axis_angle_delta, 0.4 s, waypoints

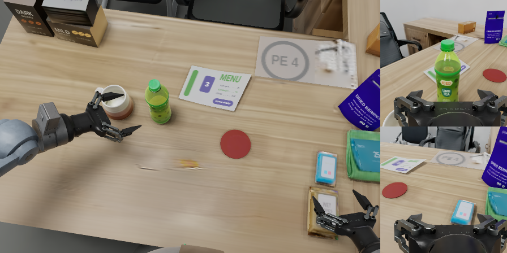R 296 -321 106, 77 24 -59, 29 -96 -1, 103. L 436 220 137, 56 -69 -46, -78 -63 0, 103. Camera 120 18 924, 35 5 -94, 15 -99 0

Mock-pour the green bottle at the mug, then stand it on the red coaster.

left position: 0.9 -0.6 -0.7; rotation: 0.48 -0.59 0.65 0.3
